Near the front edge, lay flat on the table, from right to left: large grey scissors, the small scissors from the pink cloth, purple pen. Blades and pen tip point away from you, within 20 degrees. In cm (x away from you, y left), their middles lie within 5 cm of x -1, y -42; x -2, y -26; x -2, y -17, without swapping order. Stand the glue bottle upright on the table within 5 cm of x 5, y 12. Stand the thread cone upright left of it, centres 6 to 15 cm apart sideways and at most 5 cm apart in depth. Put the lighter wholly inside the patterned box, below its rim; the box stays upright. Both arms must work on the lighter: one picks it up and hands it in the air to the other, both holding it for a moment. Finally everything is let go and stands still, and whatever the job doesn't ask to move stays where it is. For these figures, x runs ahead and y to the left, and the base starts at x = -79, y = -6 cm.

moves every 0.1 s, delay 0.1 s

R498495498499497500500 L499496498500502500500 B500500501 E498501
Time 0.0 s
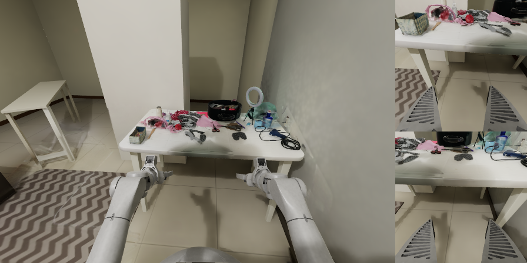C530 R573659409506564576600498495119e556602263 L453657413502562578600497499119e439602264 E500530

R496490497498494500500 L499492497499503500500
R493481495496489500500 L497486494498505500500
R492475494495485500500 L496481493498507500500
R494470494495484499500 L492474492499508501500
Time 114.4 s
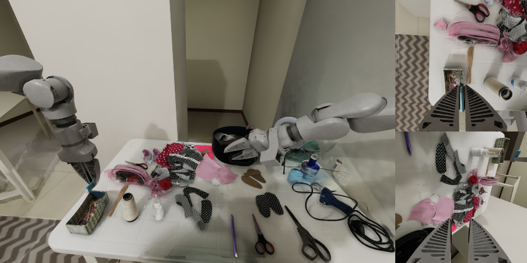C529 R530600382437565543428430500040e627518278 L401614355502600500600498500010e386500288 E500530

L495504498
R500498501e499492501 L498505499e503493502
R501498501e499491501 L500507499e505491504
R500494504 L501501506
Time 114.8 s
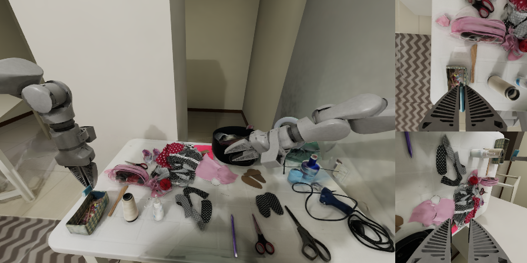C529 R530599381437565543429430500040e627517278 L399618353502600499600498501010e386500288 E500530

R501498501 L501501505
L500505501
L501505501e504494504
R501499500 L501505501500500501490e505493504
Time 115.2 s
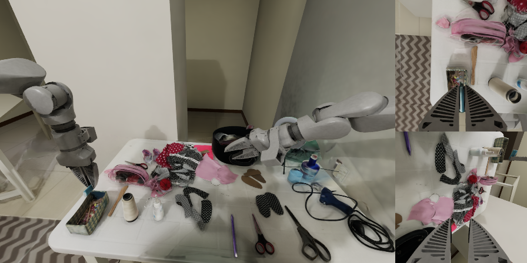C529 R530599381437564543429430500040e627516278 L399619353502600499600498501010e386499288 E500530

Re499491501 L501499505
Re499492502 L501499503
R500497502
hold
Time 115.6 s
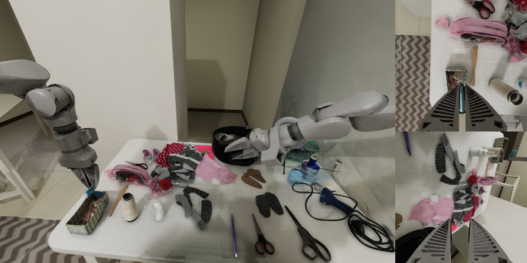C529 R530599381437564543429430500040e626515278 L399620354501600500600499500010e387497289 E500530

hold
hold
hold
hold
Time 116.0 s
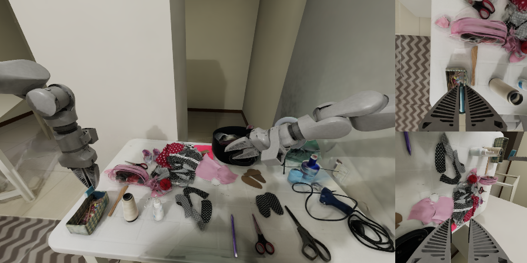C529 R530599382437564543429430500040e626514278 L399620354501600500600499500010e387497289 E500530

hold
hold
L498507500
L495513499
L494523499
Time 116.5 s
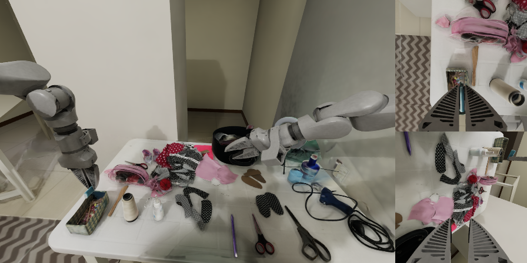C529 R530599381437564543429430500040e626514278 L399621354500600500600500500010e387498289 E500530

L494528499
L495527498e503505508
L498522498e505502508
L500514504
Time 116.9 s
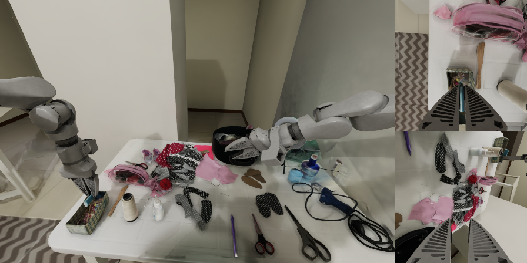C529 R530599381437564543429430501040e626514278 L396632353501600499600499501010e387501291 E500530

L501512503
L500512499
L500510499
L500508500
